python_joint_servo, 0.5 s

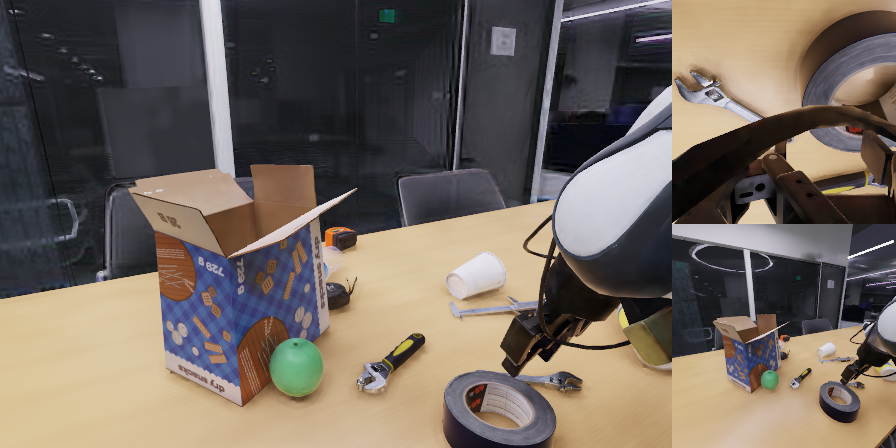R joints -12 -33 34 -175 46 165 -28, 365 48 93, 37 3 -93, -9 100 0, 60. Camera 62 437 408, 88 -37 -29, -40 -92 -2
arm.servo_j([-0.208, -0.568, 0.598, -3.060, 0.808, 2.888, -0.481])
arm.gripper.move(0.060)

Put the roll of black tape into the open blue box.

arm.servo_j([-0.164, -0.416, 0.578, -3.055, 0.896, 3.035, -0.557])
